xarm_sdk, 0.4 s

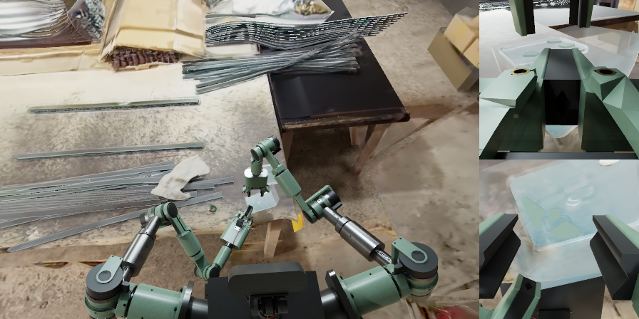R 482 -36 97, -1 -1 -100, -5 -100 1, 47. L 414 -3 79, 85 -51 -12, -52 -86 1, 0. Camera -117 48 1321, 55 -1 -84, -6 -100 -2
right.set_servo_cartesian([482.2, -36.1, 97.0, 179.6, 0.5, -2.7])
right.set_gripper_position(533)
left.set_servo_cartesian([414.5, -3.1, 79.0, 177.3, -82.9, -28.4])
left.set_gripper_position(0)

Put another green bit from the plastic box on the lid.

right.set_servo_cartesian([478.9, -37.6, 74.0, 179.7, 0.6, -2.9])
right.set_gripper_position(377)
left.set_servo_cartesian([413.7, -3.1, 76.4, 179.4, -82.0, -30.6])
